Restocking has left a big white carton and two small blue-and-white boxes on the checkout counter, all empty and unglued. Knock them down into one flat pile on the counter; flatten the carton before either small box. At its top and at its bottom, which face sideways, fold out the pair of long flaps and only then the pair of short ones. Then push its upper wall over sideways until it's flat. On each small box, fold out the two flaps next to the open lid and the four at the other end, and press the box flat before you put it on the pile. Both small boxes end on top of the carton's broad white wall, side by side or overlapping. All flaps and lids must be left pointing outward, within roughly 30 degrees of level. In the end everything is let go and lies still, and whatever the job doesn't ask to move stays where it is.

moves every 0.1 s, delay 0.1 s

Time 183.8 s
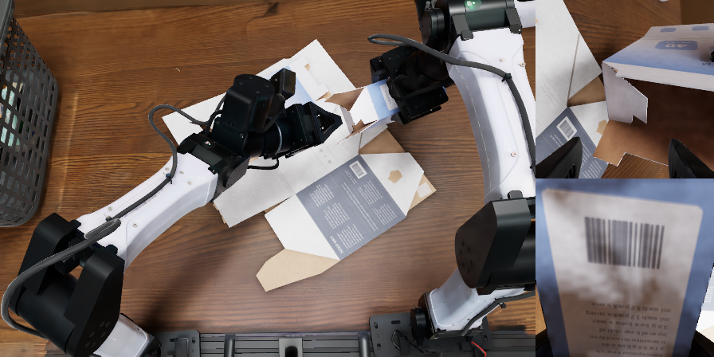C571 R535669340473595514540524411061 L513678333576552538559420492051

L517506510501500500500
L518504510
L516501509
L512504508
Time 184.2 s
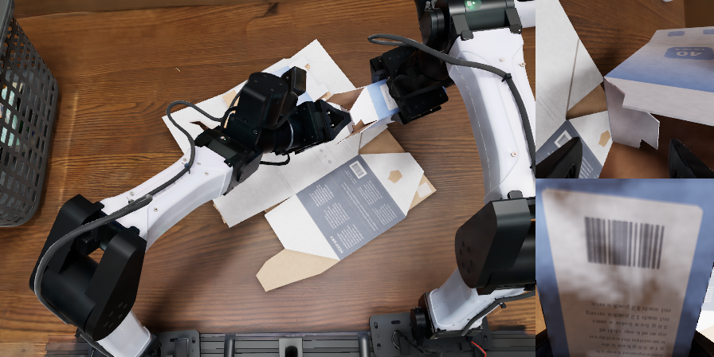C571 R535669340473595514540524411061 L519681337576552538559420490051

L509505507
L505503505
L505501504
L505500504
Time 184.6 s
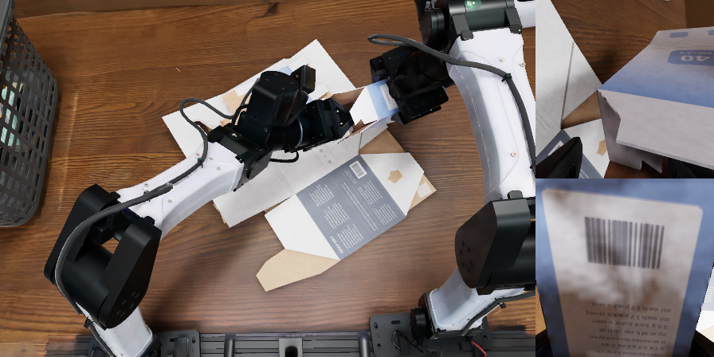C571 R535669340473595514540524411061 L521684338576552538560420490051

L507501505
L505502504498498499500
L504500501498499498500
L503498499498500498500
